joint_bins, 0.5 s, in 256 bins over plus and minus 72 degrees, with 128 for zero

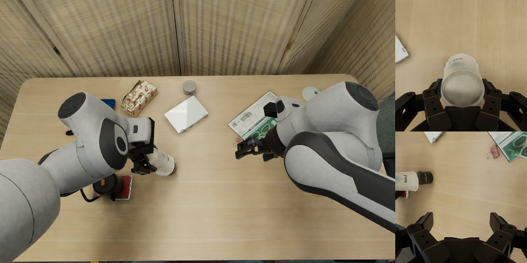R joints 67 -36 -70 -149 -13 135 -36, 421 -184 205, 0 42 -91, 3 -91 -42, 85. L joints -16 3 4 -142 -34 142 60, 455 105 131, -4 -34 -94, -100 1 4, 57. Camera 189 -30 880, 42 -1 -91, -5 -100 -1

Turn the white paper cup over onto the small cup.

128 128 128 128 128 128 127 255 126 132 127 129 130 131 125 171
